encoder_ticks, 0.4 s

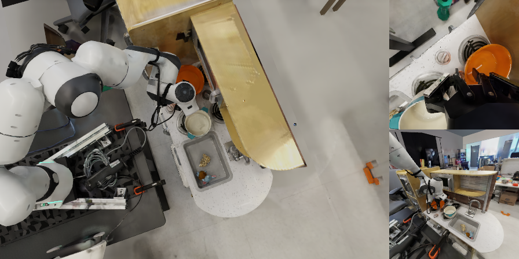R joints 39 65 -17 -97 70 149 0, 557 241 132, -1 27 -96, 55 81 22, 42. Camera 511 -135 1370, 5 16 -99, 96 -30 0
2491,2782,1853,948,2843,3747,2053,42

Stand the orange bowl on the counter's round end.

2485,2815,1868,983,2871,3772,2046,42
